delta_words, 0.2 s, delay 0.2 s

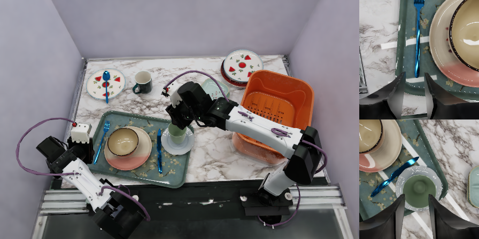R -18 733 425, -61 66 43, 58 0 82, 35. L -368 843 336, 4 68 73, 99 5 -10, 28. Camera 948, -1 87 49, 100 1 0

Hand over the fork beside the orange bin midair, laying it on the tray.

R close 1 L right 9 up 92 away 15 tipaway 1 ccw 26 tipright 2 open 1
